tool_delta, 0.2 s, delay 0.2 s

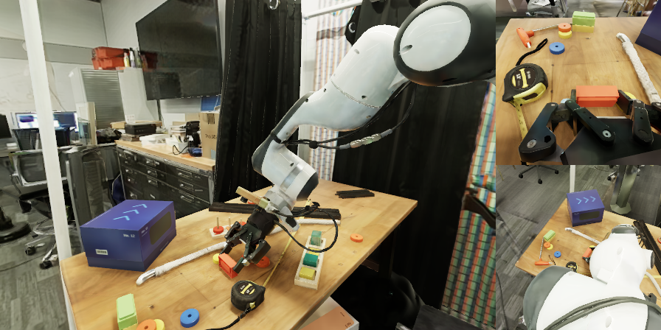R -60 400 553, -66 58 -48, -59 -1 81, 64. Camera 426, -1 24 97, 100 3 0

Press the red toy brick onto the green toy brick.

R557499495508476434460
